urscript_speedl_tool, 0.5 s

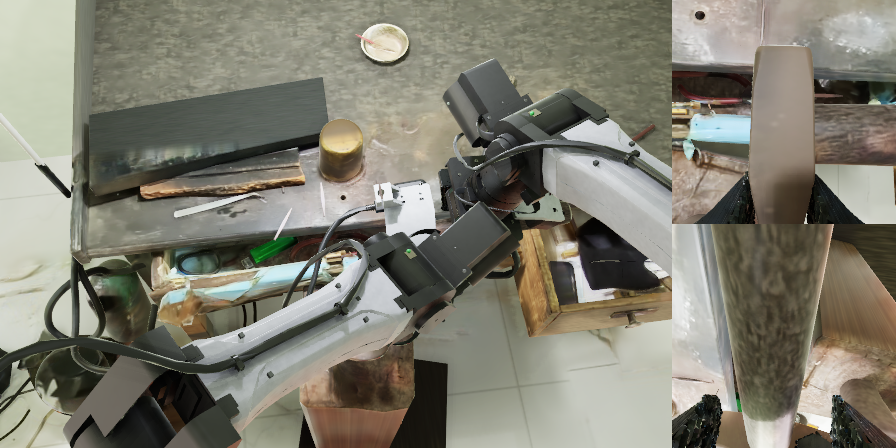R 133 756 336, -20 98 6, 16 9 -98, 54. L 73 771 303, 0 84 54, 99 -8 13, 26. Camera 836, -1 91 41, 100 1 0

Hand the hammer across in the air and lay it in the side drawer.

speedl(in_tool([-0.001, 0.000, 0.000, 0.00, 0.00, 0.00]), a=5) # right
rq_move(110) # right
speedl(in_tool([0.008, 0.008, -0.019, 0.00, 0.00, 0.00]), a=5) # left
rq_move(255) # left
